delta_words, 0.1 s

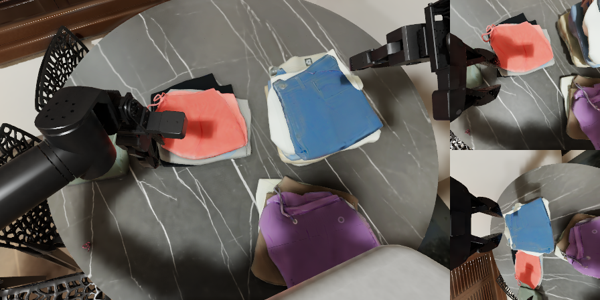R 293 492 421, -17 88 44, -97 -8 -21, 45. L -169 698 312, 17 98 8, -14 10 -98, 46. Camera 844, 0 91 42, 100 0 0

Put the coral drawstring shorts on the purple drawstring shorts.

R right 0 tipaway 0 open 1 L right 49 down 30 away 18 ccw 2 tipleft 4 close 1
